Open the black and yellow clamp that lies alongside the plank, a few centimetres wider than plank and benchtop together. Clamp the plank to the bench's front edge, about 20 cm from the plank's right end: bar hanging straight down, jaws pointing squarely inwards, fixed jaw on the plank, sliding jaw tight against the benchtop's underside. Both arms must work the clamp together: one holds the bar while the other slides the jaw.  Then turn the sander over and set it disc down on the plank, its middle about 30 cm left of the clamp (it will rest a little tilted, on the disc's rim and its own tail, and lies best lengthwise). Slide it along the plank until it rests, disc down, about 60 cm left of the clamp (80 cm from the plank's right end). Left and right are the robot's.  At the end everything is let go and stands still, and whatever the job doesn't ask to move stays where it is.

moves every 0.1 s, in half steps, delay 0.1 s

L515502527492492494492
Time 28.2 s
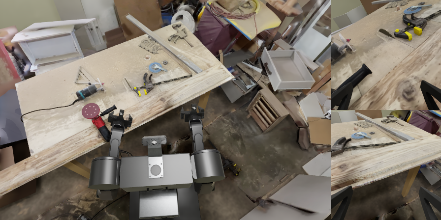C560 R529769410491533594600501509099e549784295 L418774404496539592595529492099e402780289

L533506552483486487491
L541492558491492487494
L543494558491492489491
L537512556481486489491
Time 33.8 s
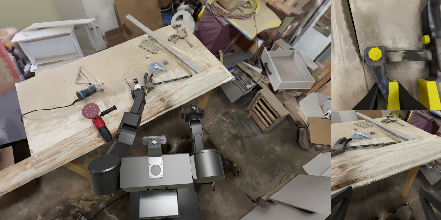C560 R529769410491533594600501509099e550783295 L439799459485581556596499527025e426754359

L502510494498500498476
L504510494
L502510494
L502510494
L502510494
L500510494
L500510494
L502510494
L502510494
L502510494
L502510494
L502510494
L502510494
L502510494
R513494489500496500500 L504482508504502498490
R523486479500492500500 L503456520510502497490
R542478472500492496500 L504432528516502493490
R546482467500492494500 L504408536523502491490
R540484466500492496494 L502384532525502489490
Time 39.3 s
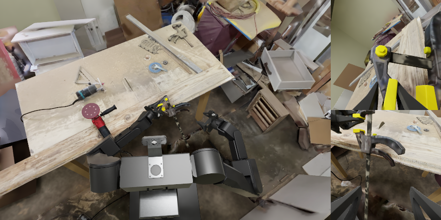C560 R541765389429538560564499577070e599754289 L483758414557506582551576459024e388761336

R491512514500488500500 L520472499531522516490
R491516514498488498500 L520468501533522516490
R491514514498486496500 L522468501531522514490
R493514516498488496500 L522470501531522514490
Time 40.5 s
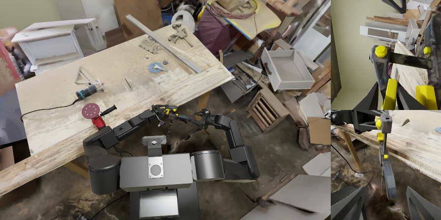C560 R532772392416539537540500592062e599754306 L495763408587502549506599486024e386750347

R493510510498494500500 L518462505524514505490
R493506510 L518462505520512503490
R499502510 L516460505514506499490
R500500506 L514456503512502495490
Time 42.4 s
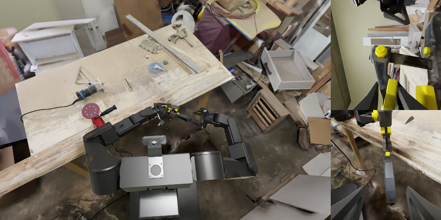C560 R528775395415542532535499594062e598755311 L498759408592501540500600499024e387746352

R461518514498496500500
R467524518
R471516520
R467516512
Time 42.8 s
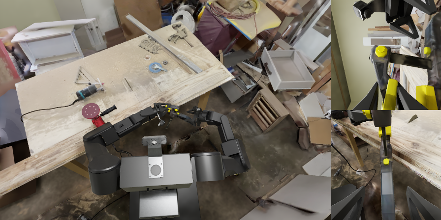C560 R521778399415543531533499594062e592759317 L498759408592501540500600499024e387746352

R477520509
R477512511
R484508507
R490508507
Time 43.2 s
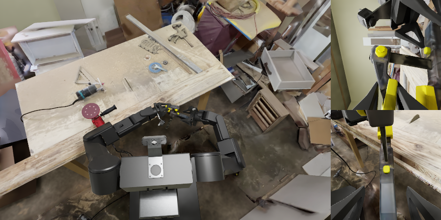C560 R515781401414542530533500594062e587762320 L498759408592501540500600499024e387746352

R490508505
R488508505
R486508503
R488508505
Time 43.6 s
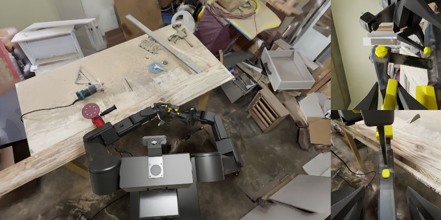C560 R512783402414542530533499594062e585763321 L498759408592501540500600499024e387746352

R490506505
R494504504500498500460
R500502502500498500460
R504502502500500498460
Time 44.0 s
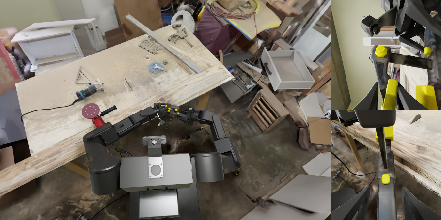C560 R510783402414542530533500595048e584764322 L498759408592501540500600499024e387746352

R504504500500502498473
R502502498500500498478
R502502498500500498478
R502500498500500500478
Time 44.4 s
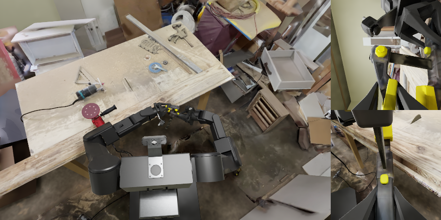C560 R510783403414542530532500595022e584764322 L498759408592501540500600499024e387746351

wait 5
R502496500497502490490 L490506503497500488490
R500492504495502480490 L482512507493502478490
R498494504495500474490 L477530509487500473490
R502492504495500474490 L480538507486498471490
R508490504499500484490 L494530502489498483514
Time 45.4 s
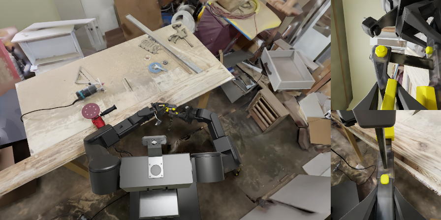C560 R509782403421554528533499594022e584763324 L494760410592488538513599498024e388749349

R506488506 L502524500492498494511
R506488506 L502518496494500500522
R506486508 L504524496494500500513
R504484508 L504524494492500502508
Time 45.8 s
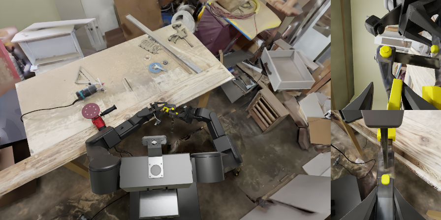C560 R509783402424559527533499594021e585762326 L493760411591483539519598497041e389752347

R504484508 L504528494492500502500
R504482508 L502526492494500502500
R504482508 L502524492
R502488506 L473528480
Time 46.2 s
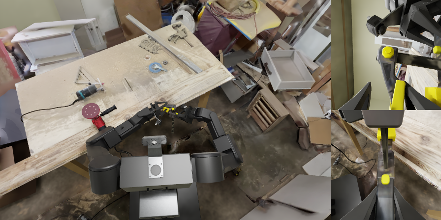C560 R510784402424559527533499594021e585762326 L494760410591483539520598497045e389752347

R500496502 L445528473
R502502500500500500490 L443522475
R504504496500512500490 L457512478488496505505
R504502492500524500490 L478496471478496505505
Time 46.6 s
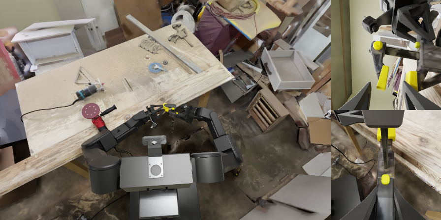C560 R510783403424559529535498594021e585762325 L486765407590486541518598493046e384752343

R499500478500526502490 L500480464474498505509
R488504463500522504490 L514480469472496506507
R482500469502524506490 L523476475472496506510
R482494471502524506490 L531466478474496507508
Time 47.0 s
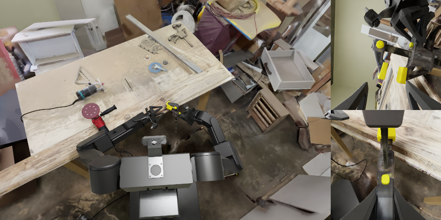C560 R514784402433560543553498585021e585765316 L486765403588501547515594471056e379750341

R483492473504524506490 L533458486476496507511
R485492475504524506490 L535456488474496507507
R485494473502524506490 L535458490476496507510
R486496471502524504490 L539452490478496505507
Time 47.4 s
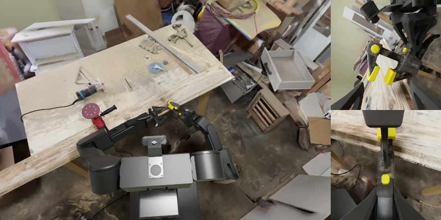C560 R514784401442559556569498573021e579771307 L491765400584520550511585448067e380748344

R485494473502522506490 L534456494478496505511e527498526
R483492475502518506490 L528460496482498503508e525500521
R485494477502516504490 L522464499488496501500
R489492483502508504490 L512472503
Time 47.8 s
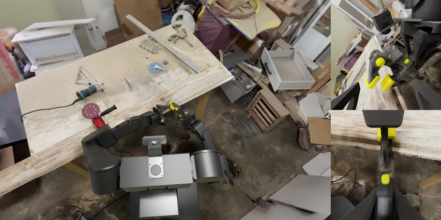C560 R514785398451559564579499562021e573775300 L496761398581532548510574434078e385748347

R487494483502506504490 L510474501496500500507
R493496486502510504490 L510478501492498502507
R489496483502512504490 L514472503492498504500
R487498479500510504490 L516470501492498502500
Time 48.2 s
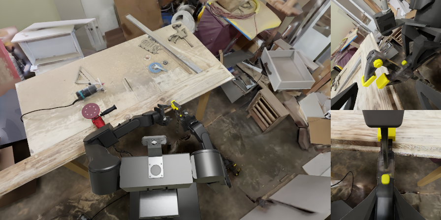C560 R515784398456558569584498555021e570777297 L499760397579539547510567427084e387748350

R487496481500510504490 L514470505494498502500
R489494485502506504490 L510478503
R489492487 L504480506
R491494489 L498484508
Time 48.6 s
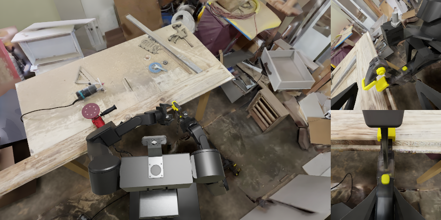C560 R514785396460558571587499550021e566778294 L501758396578543545510562422084e390748352

R491494487 L498486508
R491496487 L498486508
R492496492 L498486508
R496500496 L498488506
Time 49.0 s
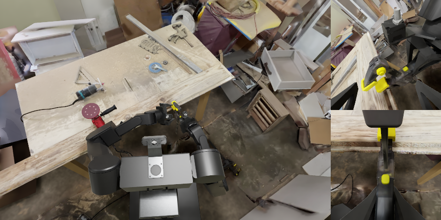C560 R514784395459557571587500550021e566778293 L501758396578543545510563423084e390748352

L498492502
hold
hold
hold
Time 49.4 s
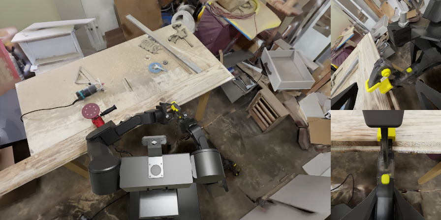C560 R513784395459557571587500550021e566779292 L501756397578542546510564424084e390747353

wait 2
L525510513504500502500
L547518525508500504500
L557526525506500504500
L545532519
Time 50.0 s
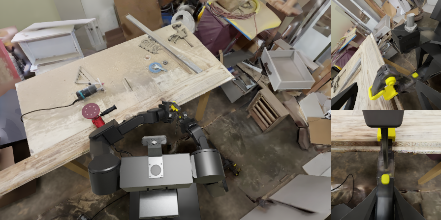C560 R513784395459557571587500550021e565779292 L507756399578541547510567427084e395748355

L529534520
L523528519
L517522513
L510516507500500504460
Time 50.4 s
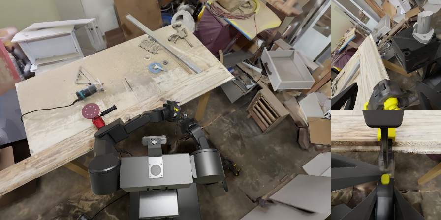C560 R513784395459557571587500550021e565779292 L512760403578541548509567427084e401749357

L504514502500500504460
L502510502500500502460
L504510500500500502460
L502512502500500502460
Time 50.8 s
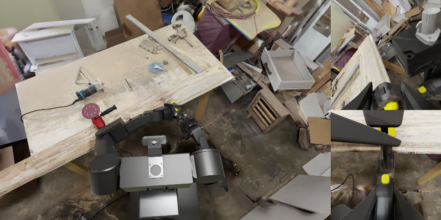C560 R513784395459557571587500550021e565779292 L513760403578541547509567427041e402748358

L502510500500500502460
L502510502500500502460
R498502500 L502504500
R496504500 L500496500
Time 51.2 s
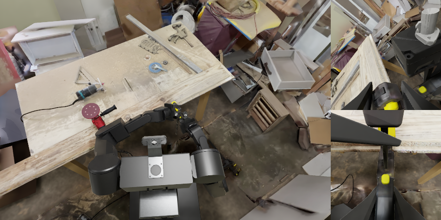C560 R514784395459557571587500550021e565779292 L513760403578541547509568427041e402748358

R496504500 L500490500
R496506498 L498484500
R498508498 L498484500
R498510498 L498480500
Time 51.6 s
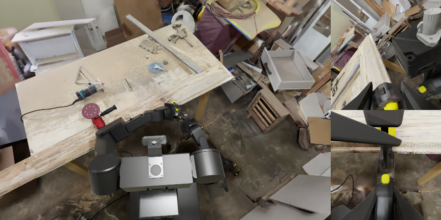C560 R514784395459556572587500549021e565779292 L513760403577542548508568427041e402748358

R500512498 L498478500
R500514498 L500478500
R500514498 L500480500
R500514498 L500482500
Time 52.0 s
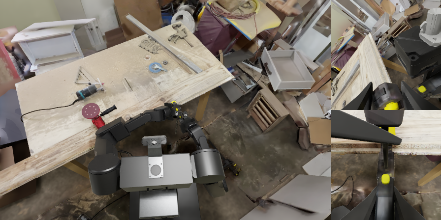C560 R513784395458555572587500550021e565779292 L513760403576543548507568427041e402747359

R500514498 L500482500
R502514498 L500482500
R502514498 L500482500
R502512498 L500484500
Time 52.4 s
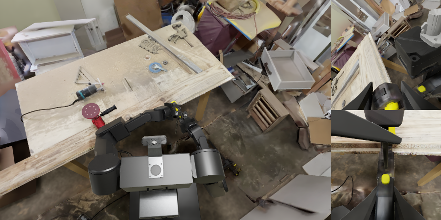C560 R513784395458555572587500550021e565779292 L513760403576544548507567426040e402747359

R502510498 L500484500
R502510498 L500484500
R502510498 L500486502
R502510498 L500488502
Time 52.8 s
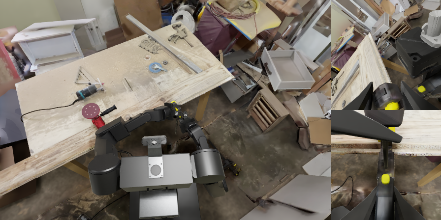C560 R513783395458555573587500550021e565779292 L513759403576544547507567426040e402747359

R502510500 L502488502
R502510498 L502488502
R502510498 L502488502
R502510498 L502488502
R502510498 L502488502
R502510498 L502490502
R502510498 L502490502
R502510498 L502490502
R502510498 L502490502
R502510498 L502492500
R502512498 L502494500
R502512498 L502494500
R502512496 L502494500
R502512496 L502494500
R502512496 L502496500
R504514496
R502514496
R504514496
R504514496
R504514496
R506520492492500496490 L500488506502498498490
R507526486488500495490 L499478510504498496490
R509540482484500495490 L499466516506496494490
R509556476480500495490 L499458520506496492490
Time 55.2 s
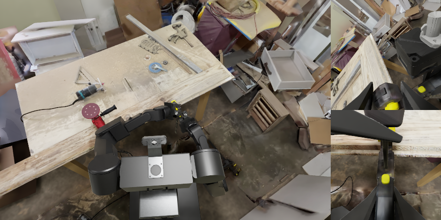C560 R513782396459555573587499550021e565779293 L513758403577543548508568427039e402747359

R509564474480500495490 L499452524508494492490
R510570470478500495490 L497448526508494492490
R510578468478500495490 L497446526508494492490
R510588466476500495490 L496446528508494492490
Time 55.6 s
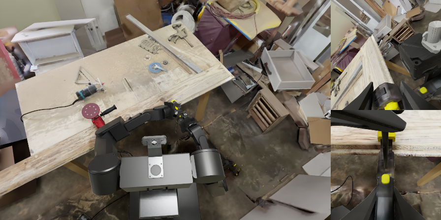C560 R513782396459555573587499550021e565779293 L513756403577541548509568427039e402747359

R510592466476500495490 L494450528508494494490
R510592465478500493490 L495454526506494494490
R510592463478500493490 L493456526506494494490
R508592460476500495490 L493460524504494496490
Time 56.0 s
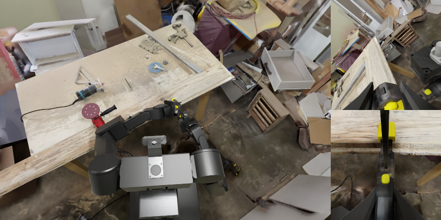C560 R514784396459555573587499549021e565779293 L513752404578539549510569428039e402746360

R508592460476500495490 L493462524504494496490
R508592460476500495490 L495460524506494496490
R508588460476500495490 L493464524506494496490
R508582460478500495490 L493468524506496496490
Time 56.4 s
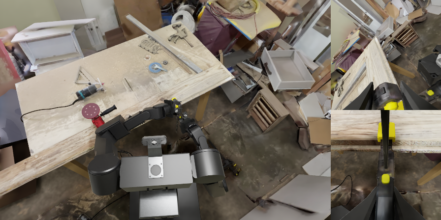C560 R514787396459556572587500549021e565779292 L513750404578539549511569428038e402745360

R506564466482500495490 L493484518504496500490
R504550472486500497490 L493496512502498502490
R501540476488498497490 L494506508500498504490
R503540476488498497490 L493506510
R501532480490498497490 L494512506
R499526482492498500490 L496518504498500506490
R499522484494498500490 L496522502496500506490
R499516488 L496528500496500508490
R499512490496498500490 L496532498496500508490
R498506492 L496536496496500508490
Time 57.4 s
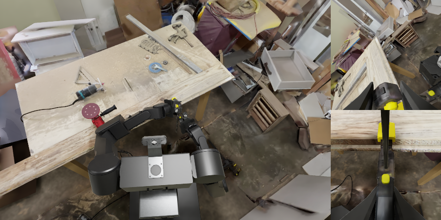C560 R514788396459555572587500549021e565779292 L513750404578539549511569428038e402745361

R498504494500498500490 L496538496496500508490
R498504494 L496538496496500508490
R498504492 L496538494494502508490
R498504492 L496538494494502508490
R498504492 L496540496496500508490
R498504492 L496538496496500508490
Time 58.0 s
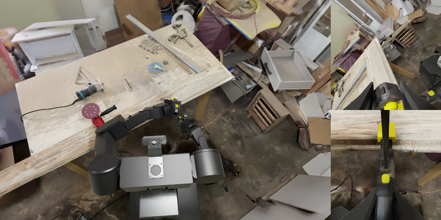C560 R514788396459555572587500549021e565779292 L514750404578539549510569428038e402745361

R496504494 L496536496494500508490
R496500496 L496534496494500508490
R496496498 L496526500496498506490
R496492500 L496522500
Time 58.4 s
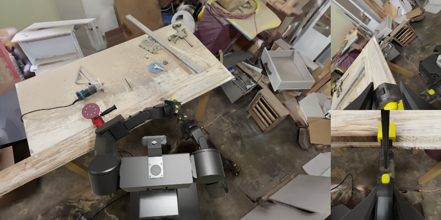C560 R514789395459556572587500550021e565779291 L514752403578541548509568428038e402745361

R496490502 L496518500
R498490502 L496516500
R498490504 L496512500
R496490504 L498512500
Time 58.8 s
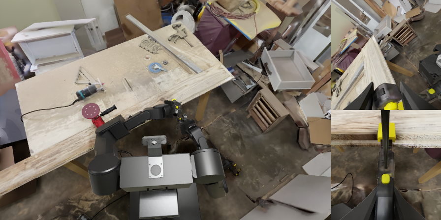C560 R514790395459557571587501550021e566778291 L513753403577542548508568427038e402745361

R496490504 L498512500
R498490504 L498510500
R498488504 L498508500
R498488504 L498508500
R496490502 L498506500
R498492502 L498506498
R498492500 L500506500
R498492500 L500506498
R498490502 L500506500
R498490502 L500506500
R498490502 L500504500
R498490502 L498504500
R498492502 L498504500
R498492502 L500504500
R498492502 L500504498
R498492502 L500504500
R515514511 L518524509
R533538518500500500490 L533544520
R545562523 L545564525
R529550516494500498490 L527552516
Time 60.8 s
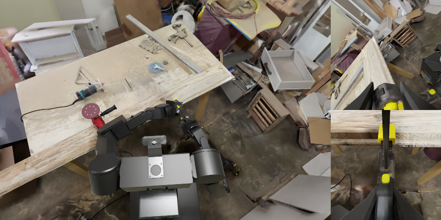C560 R518793397459556572587500550021e568778291 L517756405578540547509568427038e405746361

R529548518 L527550518
R538552528 L537550524
R548560531 L547562527
R548564529 L547564527
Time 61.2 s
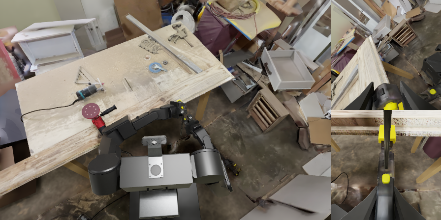C560 R524802400459556572587499550021e571776293 L523765409578541547509568427038e412748362

R548564529 L545566527
R546564529 L543564526
R544562535 L538562532
R540560544 L536562540
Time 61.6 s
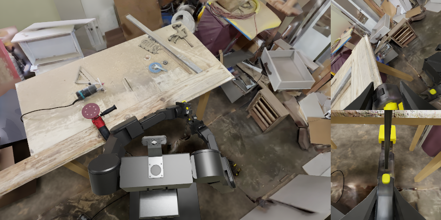C560 R533813405459557572587499550022e575774297 L532775414578541547509567426038e422749363

R532550540 L526552536
R511526551 L507532546
R495508562 L491516558
R489494561 L487504551504500504490
